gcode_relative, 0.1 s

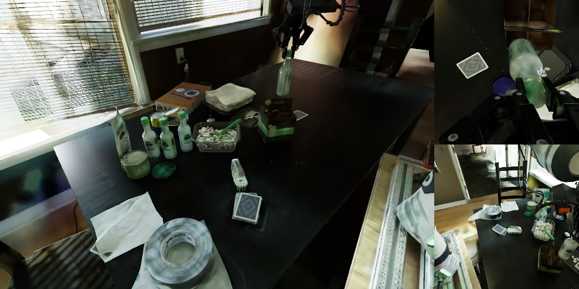R 500 -293 318, 7 -7 -100, 70 71 0, 26. Camera 186 498 531, 52 -62 -59, -78 -62 -4

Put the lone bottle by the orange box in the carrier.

G91 G1 X-0.7 Y1.2 Z-2.5 A0.0 B0.0 C0.0 S0.2
